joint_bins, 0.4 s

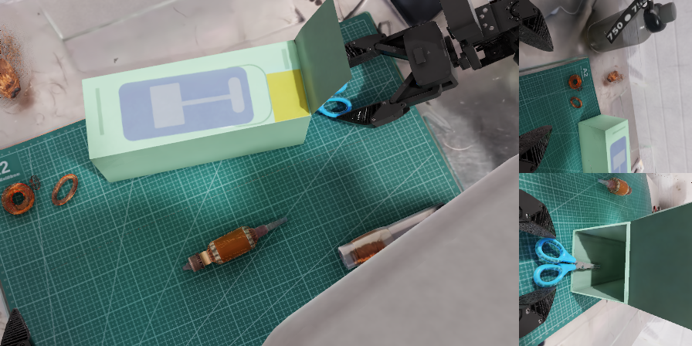R joints -10 -36 20 -79 -11 -6 69, 410 -140 24, 12 88 -47, 99 -14 0, 64. L joints 57 8 49 -160 27 48 -33, 266 341 184, 78 -21 -59, -27 -96 -1, 92. Camera 152 64 826, 23 -8 -97, -33 -94 0

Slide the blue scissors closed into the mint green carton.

127 140 129 124 138 136 124 63 128 128 128 128 128 128 128 255
